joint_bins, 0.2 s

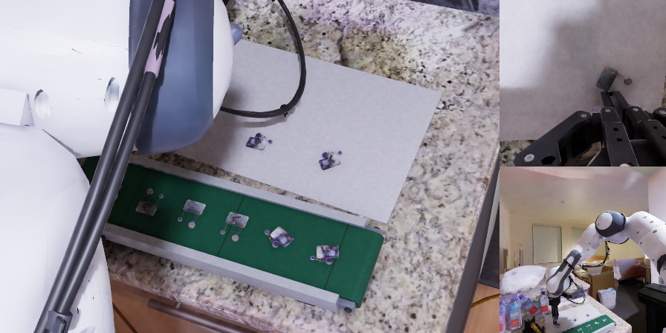R joints -8 39 18 -108 -18 144 -49, 620 102 29, 0 0 -100, -94 35 0, 8. Camera 9 -204 863, 51 19 -84, 10 -98 -16

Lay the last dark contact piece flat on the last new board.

127 128 128 127 127 129 127 0
